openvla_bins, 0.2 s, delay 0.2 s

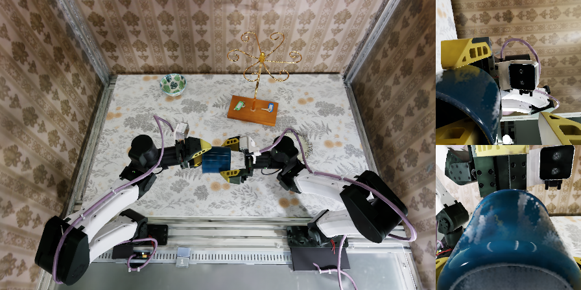R 20 46 826, -100 0 5, 3 -86 51, 84. L -29 17 783, 99 -16 5, -3 -46 -89, 39. Camera 966, -2 -49 -87

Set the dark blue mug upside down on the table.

137 134 136 117 149 130 120 128 127 128 128 128 127 109
